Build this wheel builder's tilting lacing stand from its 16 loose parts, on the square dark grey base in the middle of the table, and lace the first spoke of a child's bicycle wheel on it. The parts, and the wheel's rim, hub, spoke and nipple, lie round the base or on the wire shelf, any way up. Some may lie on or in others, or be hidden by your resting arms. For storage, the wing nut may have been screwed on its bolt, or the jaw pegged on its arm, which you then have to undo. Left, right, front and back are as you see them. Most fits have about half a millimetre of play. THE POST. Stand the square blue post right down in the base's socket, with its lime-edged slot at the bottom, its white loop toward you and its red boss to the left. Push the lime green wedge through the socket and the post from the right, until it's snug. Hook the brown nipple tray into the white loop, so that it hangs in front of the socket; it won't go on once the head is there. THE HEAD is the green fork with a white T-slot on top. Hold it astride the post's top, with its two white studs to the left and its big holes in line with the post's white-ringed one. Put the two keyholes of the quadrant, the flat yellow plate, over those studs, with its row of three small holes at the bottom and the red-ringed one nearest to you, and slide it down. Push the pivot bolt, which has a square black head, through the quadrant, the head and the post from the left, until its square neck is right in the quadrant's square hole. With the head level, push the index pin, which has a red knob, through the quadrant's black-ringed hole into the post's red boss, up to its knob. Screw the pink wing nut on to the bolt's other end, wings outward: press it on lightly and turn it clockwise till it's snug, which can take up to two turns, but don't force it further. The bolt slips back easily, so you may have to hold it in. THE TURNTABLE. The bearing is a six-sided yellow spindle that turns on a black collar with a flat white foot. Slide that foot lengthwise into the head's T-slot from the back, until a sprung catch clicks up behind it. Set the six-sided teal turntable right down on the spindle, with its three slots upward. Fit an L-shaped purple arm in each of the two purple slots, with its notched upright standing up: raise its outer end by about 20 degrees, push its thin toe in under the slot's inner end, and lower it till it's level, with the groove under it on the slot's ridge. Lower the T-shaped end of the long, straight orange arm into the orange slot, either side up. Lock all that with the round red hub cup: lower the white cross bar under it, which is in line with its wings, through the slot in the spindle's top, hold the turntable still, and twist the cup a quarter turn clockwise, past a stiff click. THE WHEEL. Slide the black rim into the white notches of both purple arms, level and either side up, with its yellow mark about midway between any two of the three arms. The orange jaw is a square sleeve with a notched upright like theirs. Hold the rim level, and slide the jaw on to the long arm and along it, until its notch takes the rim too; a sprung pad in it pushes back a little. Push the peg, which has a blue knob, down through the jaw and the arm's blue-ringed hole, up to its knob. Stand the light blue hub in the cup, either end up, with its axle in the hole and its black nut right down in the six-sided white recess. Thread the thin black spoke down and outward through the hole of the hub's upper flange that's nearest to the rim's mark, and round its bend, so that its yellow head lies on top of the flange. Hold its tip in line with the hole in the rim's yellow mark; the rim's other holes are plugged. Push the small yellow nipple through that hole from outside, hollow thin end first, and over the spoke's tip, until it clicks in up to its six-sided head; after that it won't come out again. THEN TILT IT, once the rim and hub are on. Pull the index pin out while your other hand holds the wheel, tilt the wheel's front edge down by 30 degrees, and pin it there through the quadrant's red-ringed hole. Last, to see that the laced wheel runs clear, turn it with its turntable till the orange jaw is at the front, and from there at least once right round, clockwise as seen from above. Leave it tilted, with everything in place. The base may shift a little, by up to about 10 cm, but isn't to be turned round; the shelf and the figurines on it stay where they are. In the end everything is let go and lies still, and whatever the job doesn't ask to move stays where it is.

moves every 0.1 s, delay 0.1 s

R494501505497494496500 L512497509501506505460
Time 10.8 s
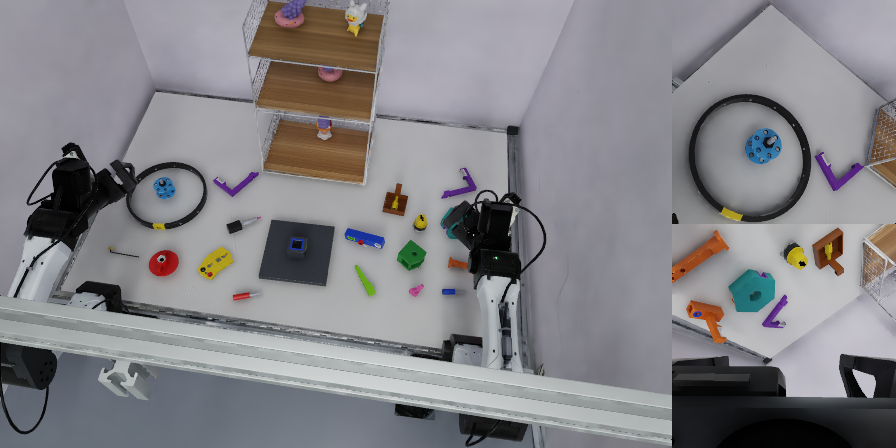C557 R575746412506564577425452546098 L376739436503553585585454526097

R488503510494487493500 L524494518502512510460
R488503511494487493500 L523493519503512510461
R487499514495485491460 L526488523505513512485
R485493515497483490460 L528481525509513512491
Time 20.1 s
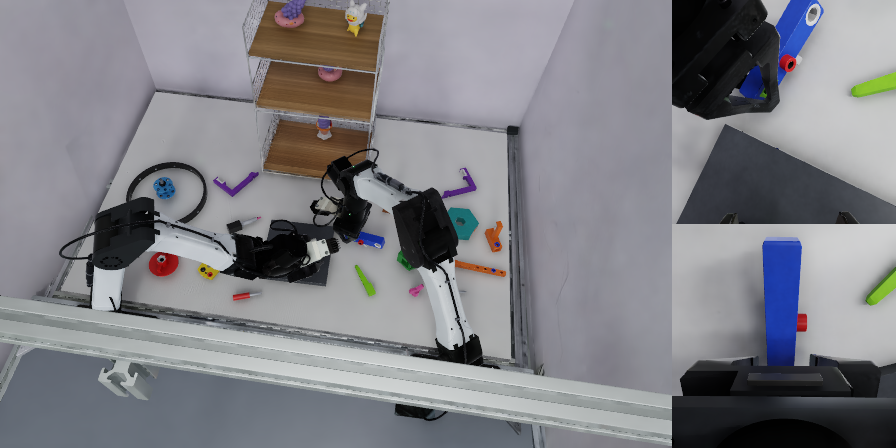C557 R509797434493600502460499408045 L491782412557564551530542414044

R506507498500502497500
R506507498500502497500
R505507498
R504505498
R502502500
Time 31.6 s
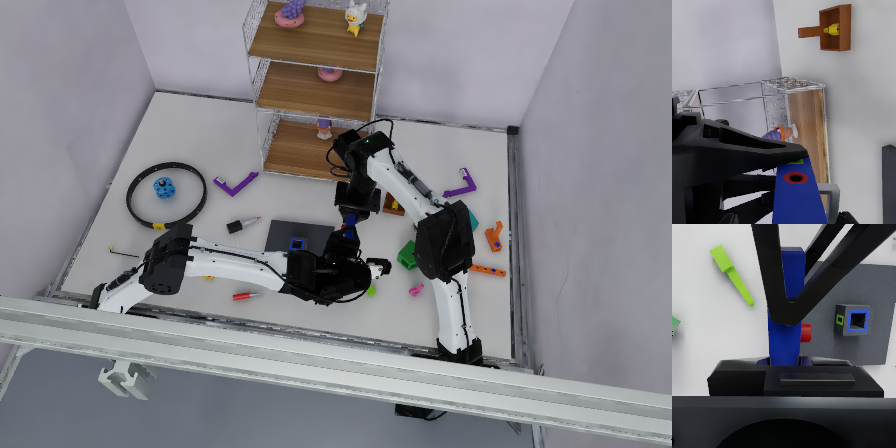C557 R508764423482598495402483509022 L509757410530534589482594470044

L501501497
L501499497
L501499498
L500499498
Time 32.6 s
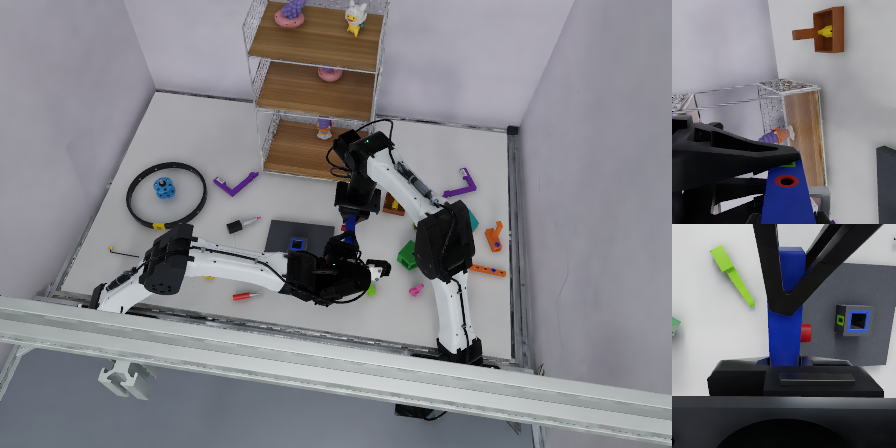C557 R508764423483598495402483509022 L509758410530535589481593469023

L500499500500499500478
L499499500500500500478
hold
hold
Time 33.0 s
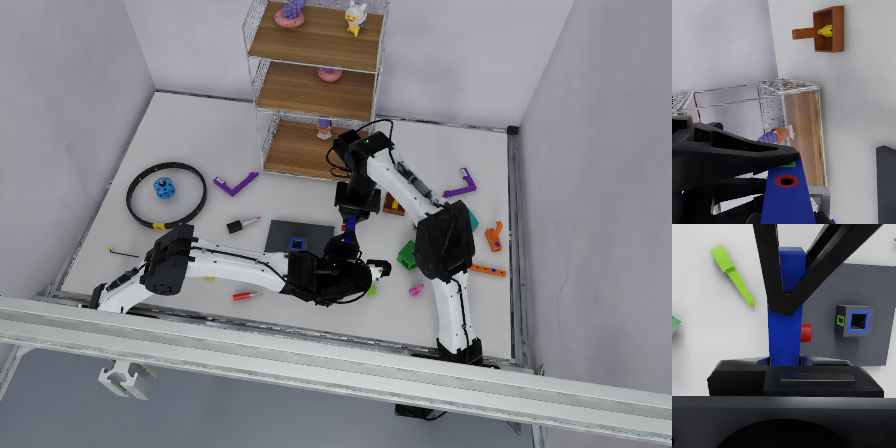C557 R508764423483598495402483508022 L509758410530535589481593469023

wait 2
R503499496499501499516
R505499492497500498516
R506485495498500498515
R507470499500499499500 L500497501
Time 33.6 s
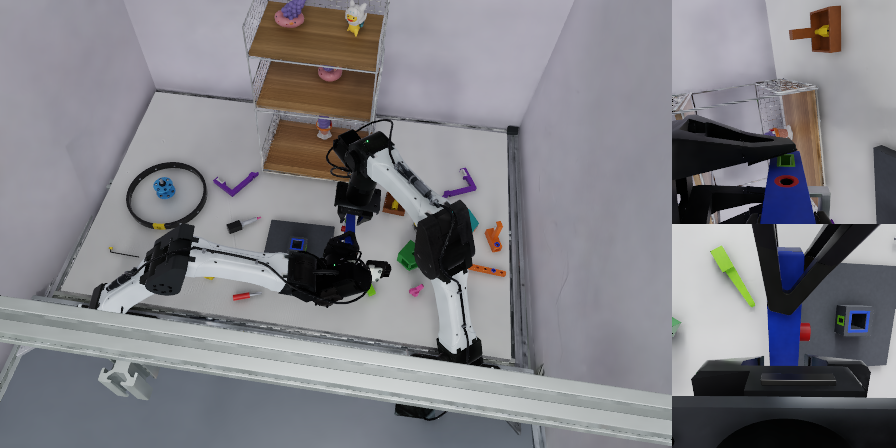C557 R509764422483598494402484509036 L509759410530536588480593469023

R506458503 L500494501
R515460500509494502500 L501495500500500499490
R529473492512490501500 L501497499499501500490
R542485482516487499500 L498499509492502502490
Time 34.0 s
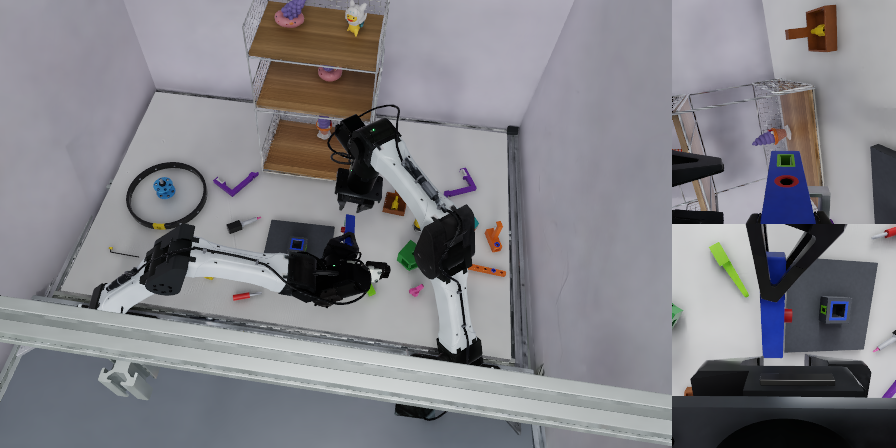C557 R509753423480598499402480507036 L509760410530536588480593469023

R544478485524485501500 L495502520484503503490
R540478489530484502500 L490502525478503504490
R537484491531483501500 L486495532475502503490
R524493500523487500500 L489486523481500499490
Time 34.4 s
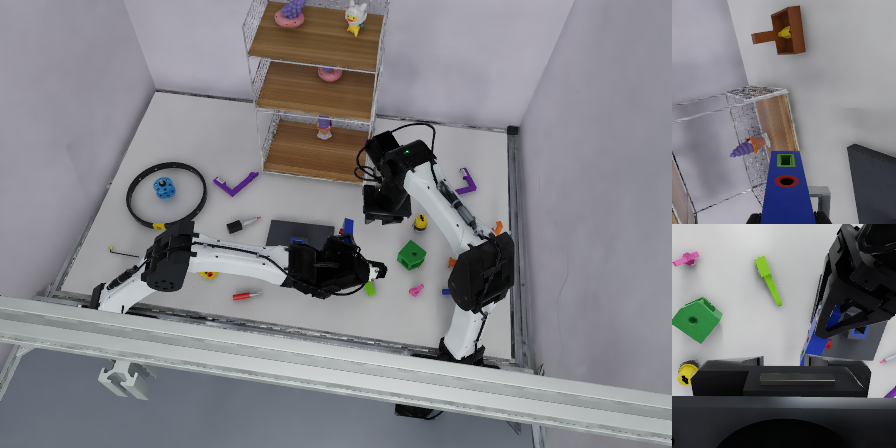C557 R523749412479597512402480493036 L507766414529550582472586458023

R523501501522488498500 L488481514480501497490
R523506499522488497500 L487478507479501496490
R522509497518490496500 L490477503482501495490
R525505496523489496500 L487475506480499495490
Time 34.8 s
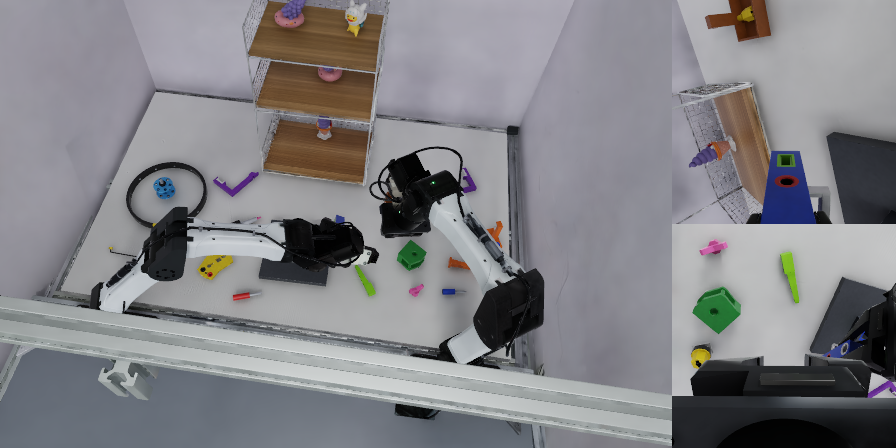C557 R531751406477594525404482481036 L503768420526566571467575442023

R524504499527488495500 L482476510478497495490
R521510500521490495500 L485478507482498495490
R521511500523490493500 L481480505480497495490
R520512504525490492500 L480481501479497495490
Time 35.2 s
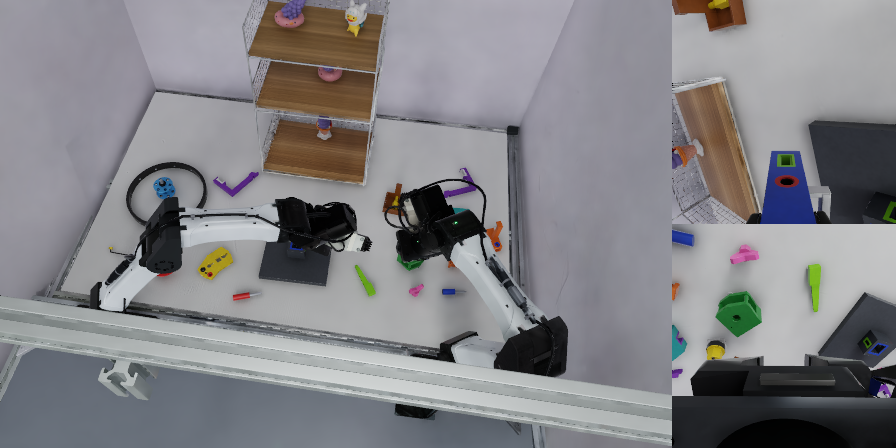C557 R539754400476589540405488470036 L498768423524577559468563429023

R518516504521492492500 L485481498481497495490
R513506505514495495500 L482483499480496495490
R504496511509498497500 L480483499478495495490
R501498512504499498500 L476484496474495494490
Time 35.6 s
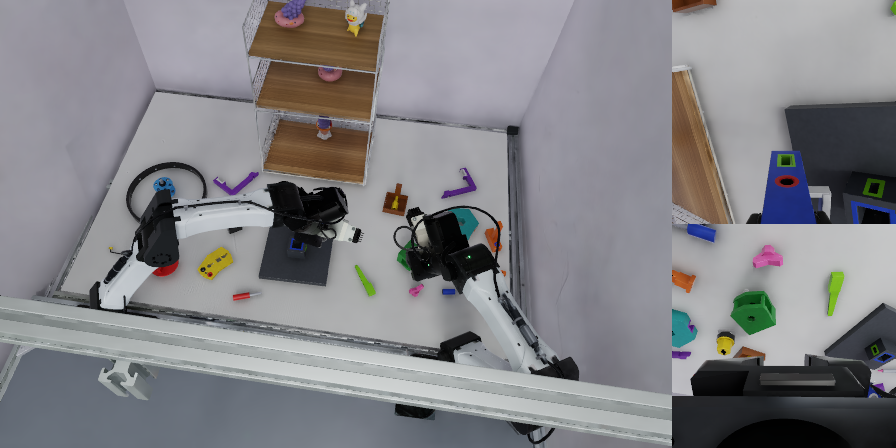C557 R544758397477583551407497463036 L493769424522587545470550419023

R501500510503499498500 L473483494472494494490
R501499509503499498500 L472481490471493494490
R501499509503499498500 L473482484470493494490
R501499509503499498500 L480485482476495495490
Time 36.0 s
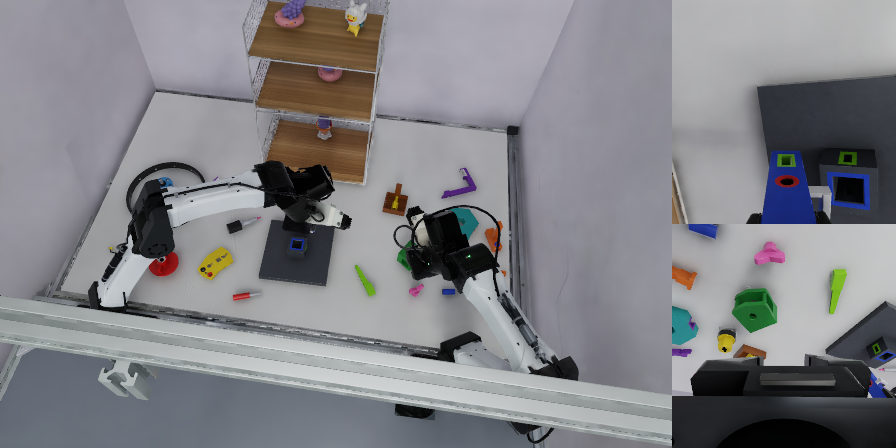C557 R544758397477583552407497463036 L486768426522594525477530408023

R501499509503499498500 L482489481476495495490
R501499509503500498500 L483491482478495496490
R501499507 L484491484479495496490
R501499504 L486491489484495496490
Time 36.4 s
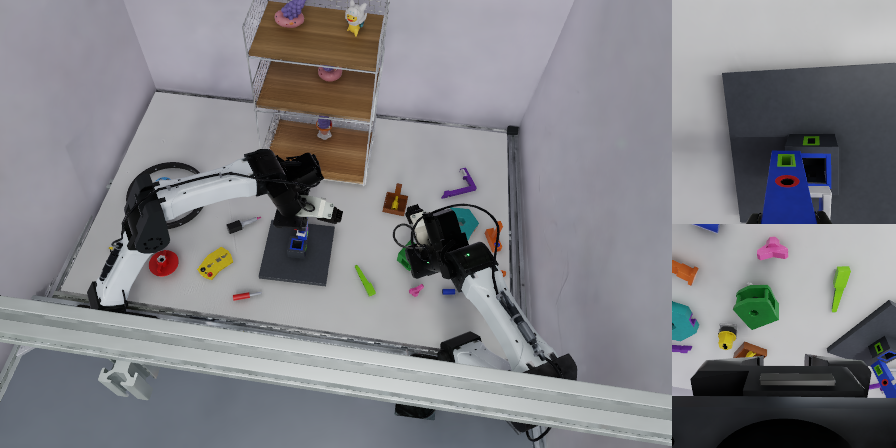C557 R544758399478582553407499462036 L481768423524597508482513403023

L489492490488496496490
L491493490491497497490
L495493491492498496490
L497493494493497496490
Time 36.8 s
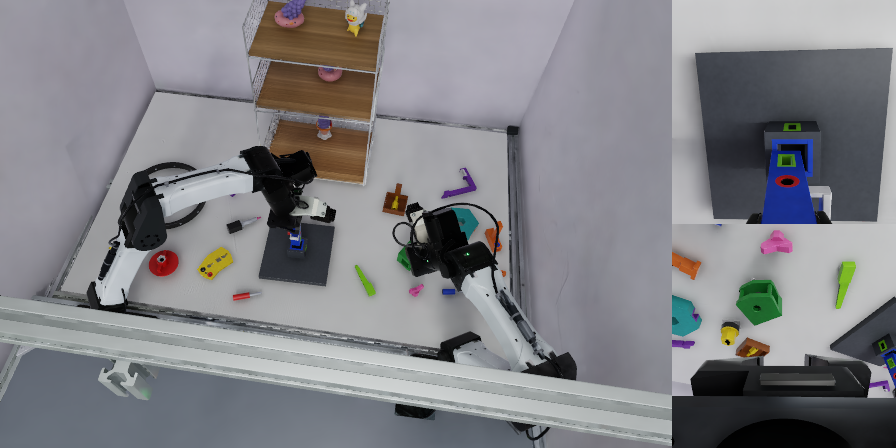C557 R544758400479581554407501462036 L477771422522597500485504401023

L497492496494497495490
L498492496495497496490
L498492495495498496490
L499492495495498497490
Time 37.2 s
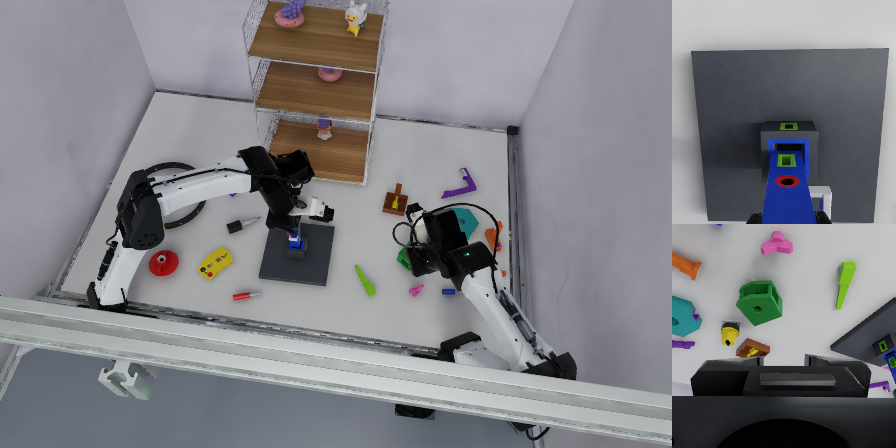C557 R544758400479581554407501463036 L477771422524597499486503401023

L499492495495498497490
L499492495495498497490
L499492495496498497490
L499492496496499498490
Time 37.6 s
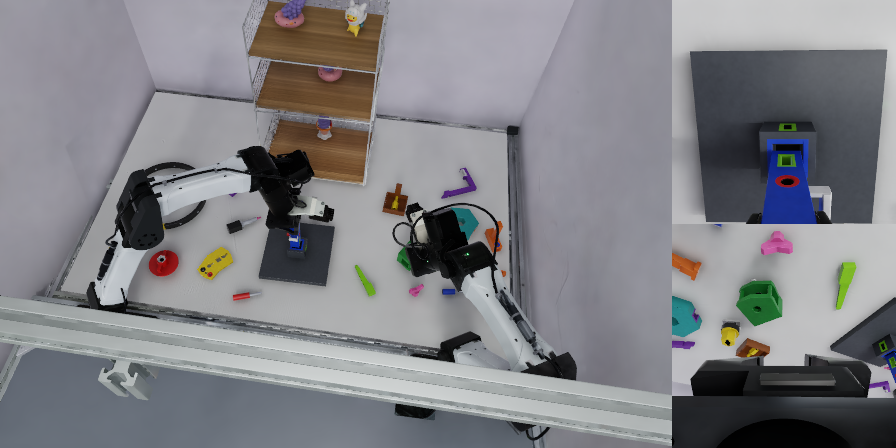C557 R544758400479581554407501463036 L477771422524597498487501401023

L499492496497499498490
L500493497
L499494499
L499495500
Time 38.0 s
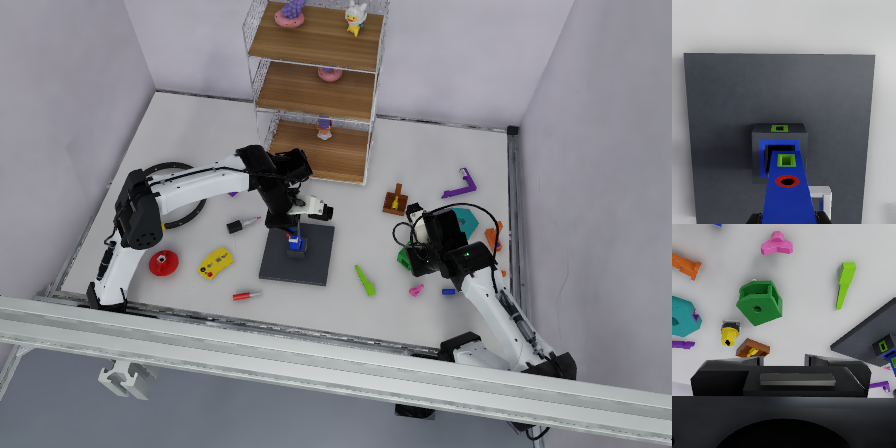C557 R544758400479581554407501463036 L477769420526596495488498401023

L499497501
hold
hold
L502499502
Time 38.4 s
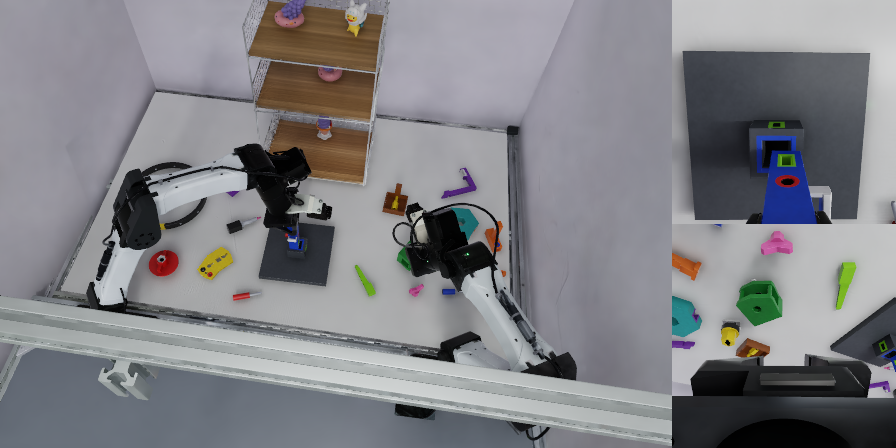C557 R544758400479581554407501463036 L476769420526596495488498401023

L502499502
L502500502
L501501501
hold
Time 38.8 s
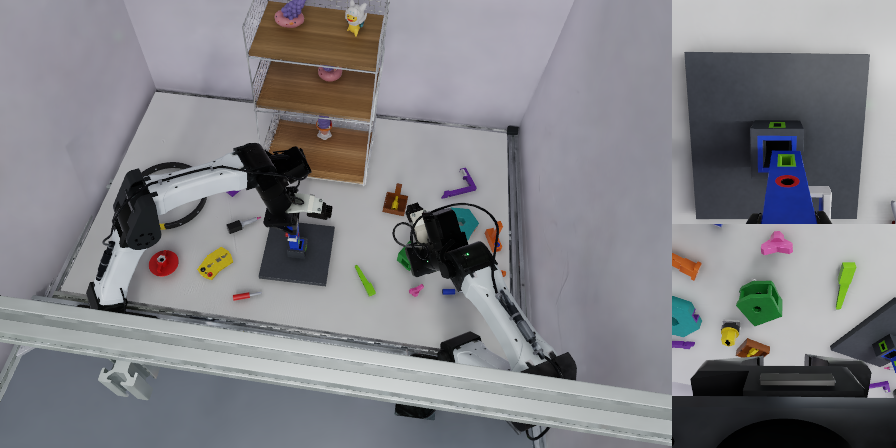C557 R544758400479582554407501463036 L476768420526596495488498401023

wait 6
L503503503502500500490
L504504505503500499490
L504506505503500499490
L504508504503500500490
L502509503
L500509501
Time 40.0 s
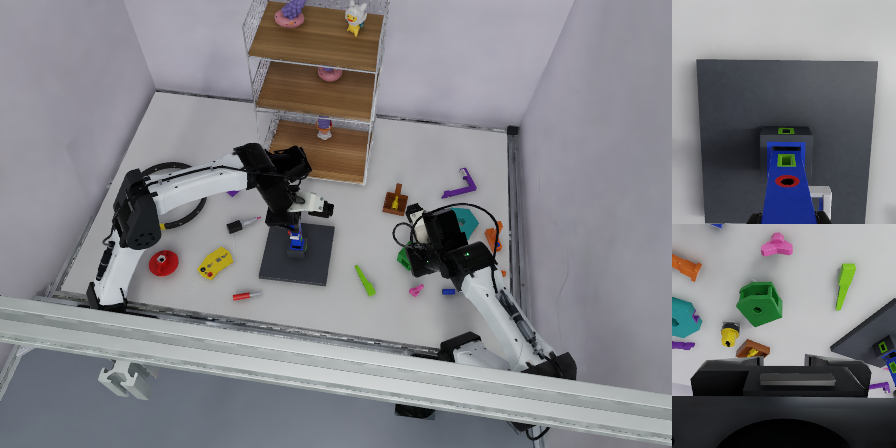C557 R545758400479582554407501463036 L478768422528596498488501401023

L499509500
L499509499
L499509499
L499509499
L499509499
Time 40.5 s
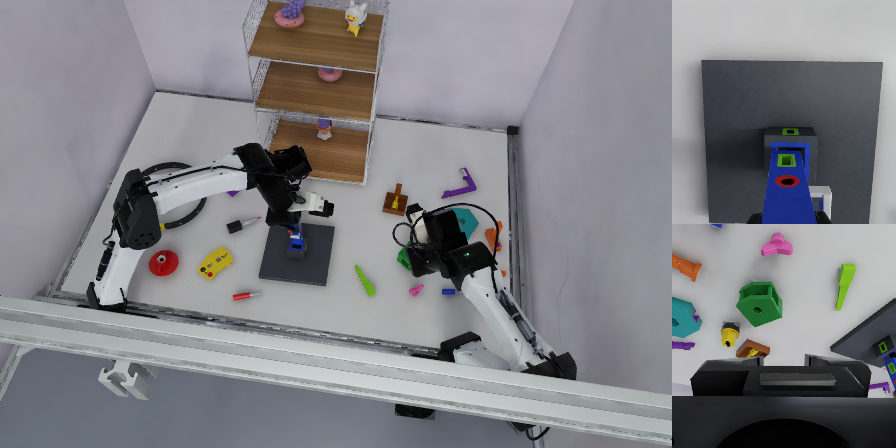C557 R545758400479582554407501463036 L478768422528596498488502401023

L499509498
L499507498
L500506498
L500504499
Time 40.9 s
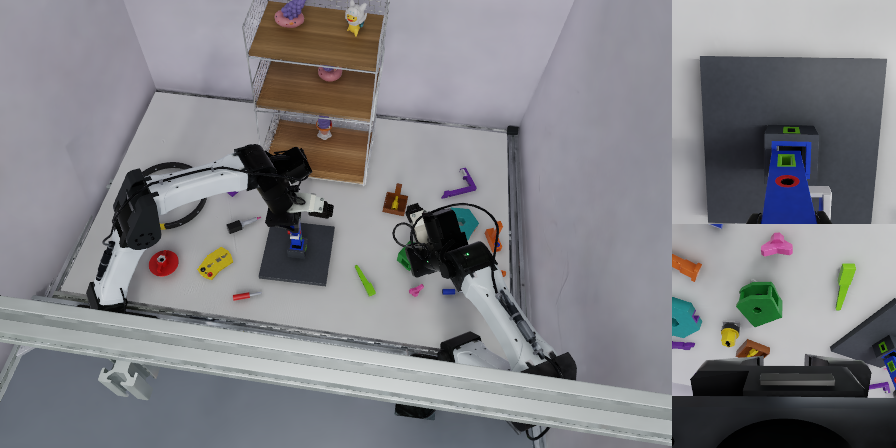C557 R545758400479582554407501463036 L477769422527596499489502401023

L500504499
L500503500
L500503500
L500503500
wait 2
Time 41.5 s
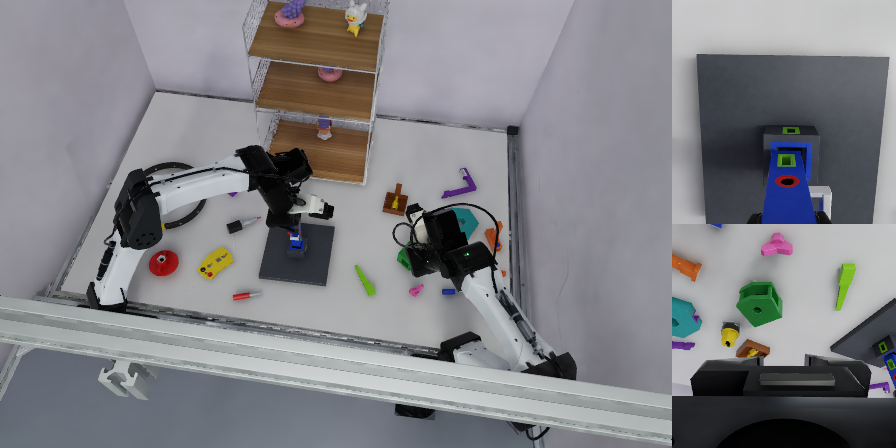C557 R545758400479582554407501463036 L477771422527596498489501401023

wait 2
L500498498
L500498497499501500490
L500498497
L500498497
L500498497
L500498497
L500498497
L500498497
L500498497
L500498498
L501498498
L502498499
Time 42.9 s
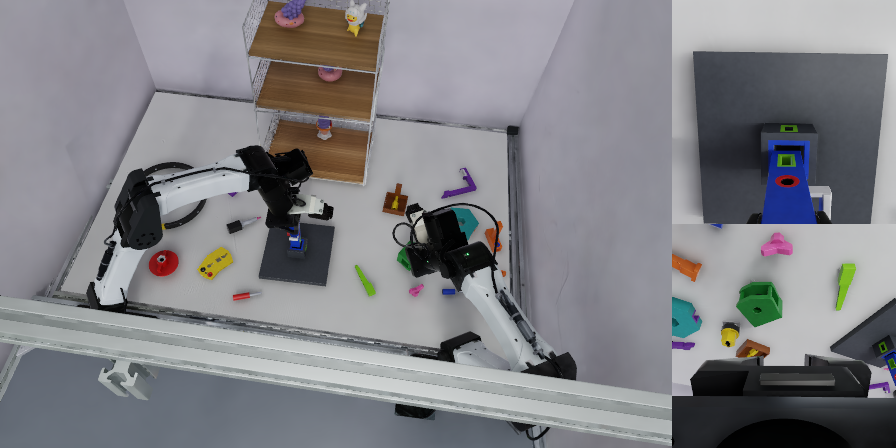C557 R545758400479582554407501463036 L477771422526597498488501401023

L502498499
L502498500
L502499500
hold
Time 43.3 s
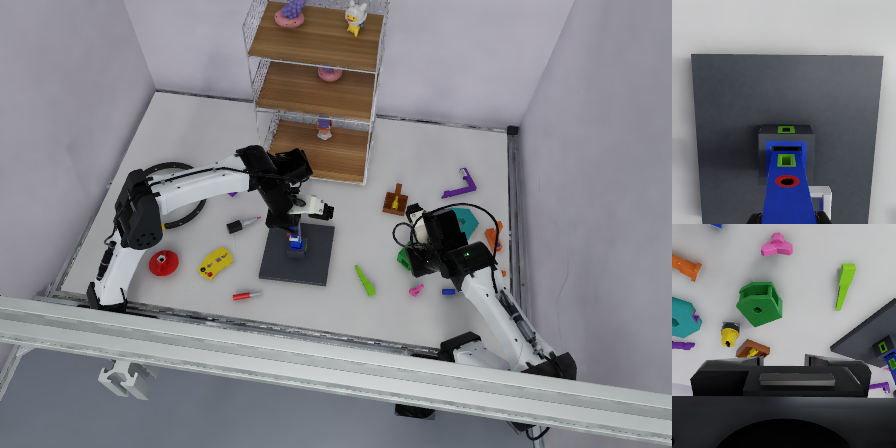C557 R545758400479582554407501463036 L477770422526596497488500401023

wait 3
L501502501
L501503501
L501504501
L501504501
L501505501
